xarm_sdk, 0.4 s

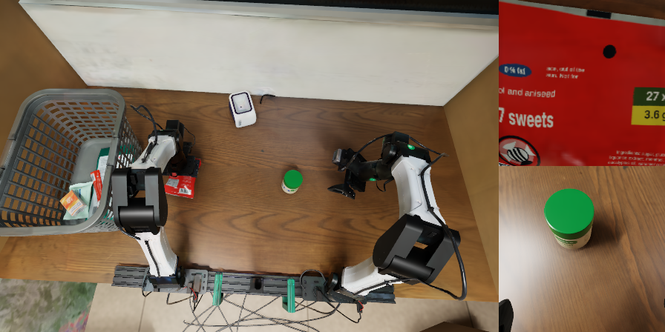R 335 -235 164, 16 62 -76, 97 -24 0, 97. L 359 280 35, -4 0 -100, 0 -100 0, 79. Camera 26 36 908, 40 0 -92, 6 -100 2
right.set_servo_cartesian([335.4, -234.7, 164.5, 179.8, -40.1, 76.1])
right.set_gripper_position(847)
left.set_servo_cartesian([358.9, 280.1, 35.1, -179.8, 2.4, 0.3])
left.set_gripper_position(694)

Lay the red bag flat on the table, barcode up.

right.set_servo_cartesian([335.3, -234.6, 164.5, 180.0, -40.1, 75.9])
right.set_gripper_position(845)
left.set_servo_cartesian([361.5, 276.5, 23.6, -179.9, 1.0, 0.3])
left.set_gripper_position(647)
